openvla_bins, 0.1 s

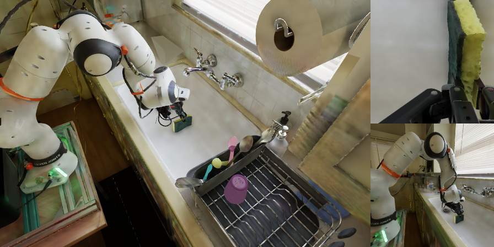R -12 -23 1181, 29 63 72, -51 -54 67, 14. Camera 934, 0 -65 -76

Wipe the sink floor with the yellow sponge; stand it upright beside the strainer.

119 119 136 129 128 128 0
